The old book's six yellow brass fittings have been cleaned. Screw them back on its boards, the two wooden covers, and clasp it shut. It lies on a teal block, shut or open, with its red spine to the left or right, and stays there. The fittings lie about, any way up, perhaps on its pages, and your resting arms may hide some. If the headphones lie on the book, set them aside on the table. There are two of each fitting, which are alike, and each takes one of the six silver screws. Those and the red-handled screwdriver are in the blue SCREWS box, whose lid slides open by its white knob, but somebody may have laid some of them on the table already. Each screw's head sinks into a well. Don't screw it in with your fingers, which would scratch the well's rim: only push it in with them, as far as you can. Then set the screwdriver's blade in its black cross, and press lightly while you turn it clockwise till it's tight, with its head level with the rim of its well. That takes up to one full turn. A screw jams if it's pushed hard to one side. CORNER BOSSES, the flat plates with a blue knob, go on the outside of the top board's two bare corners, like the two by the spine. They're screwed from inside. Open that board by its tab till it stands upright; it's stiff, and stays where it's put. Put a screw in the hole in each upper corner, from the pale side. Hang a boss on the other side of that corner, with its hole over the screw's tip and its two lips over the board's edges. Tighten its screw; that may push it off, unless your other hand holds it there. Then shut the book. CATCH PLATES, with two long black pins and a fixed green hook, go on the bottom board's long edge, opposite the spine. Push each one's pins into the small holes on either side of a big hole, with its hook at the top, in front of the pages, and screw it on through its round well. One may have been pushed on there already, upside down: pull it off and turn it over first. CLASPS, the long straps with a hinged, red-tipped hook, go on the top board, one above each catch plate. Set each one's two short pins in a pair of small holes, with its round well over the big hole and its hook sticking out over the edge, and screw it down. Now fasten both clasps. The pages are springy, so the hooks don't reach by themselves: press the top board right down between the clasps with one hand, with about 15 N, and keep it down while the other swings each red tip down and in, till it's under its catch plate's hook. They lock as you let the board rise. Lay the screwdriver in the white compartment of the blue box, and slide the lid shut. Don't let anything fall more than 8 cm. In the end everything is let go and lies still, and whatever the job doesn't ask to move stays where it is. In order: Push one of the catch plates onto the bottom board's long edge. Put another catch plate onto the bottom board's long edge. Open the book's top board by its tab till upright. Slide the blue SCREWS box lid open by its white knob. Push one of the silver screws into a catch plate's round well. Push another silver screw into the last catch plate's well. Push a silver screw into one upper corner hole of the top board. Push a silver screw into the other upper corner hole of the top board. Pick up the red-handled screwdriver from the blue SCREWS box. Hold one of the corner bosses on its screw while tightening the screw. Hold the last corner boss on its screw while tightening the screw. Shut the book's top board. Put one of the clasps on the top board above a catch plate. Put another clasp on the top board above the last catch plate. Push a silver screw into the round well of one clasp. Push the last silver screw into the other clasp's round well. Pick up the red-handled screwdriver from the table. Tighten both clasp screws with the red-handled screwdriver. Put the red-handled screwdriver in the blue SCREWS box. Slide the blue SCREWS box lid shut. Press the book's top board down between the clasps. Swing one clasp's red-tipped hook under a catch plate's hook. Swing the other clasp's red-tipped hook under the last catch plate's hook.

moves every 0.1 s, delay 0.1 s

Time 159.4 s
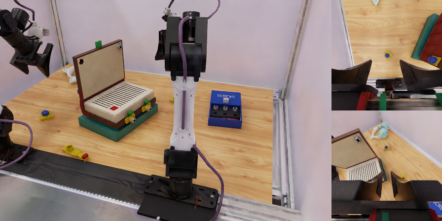C531 R496599513441538571580515558025 L381612504518582555595500468089

R543529489479513494500
R545533486477513494500
R538528488481511495500
R543528487480512494500
R544530485478513494500
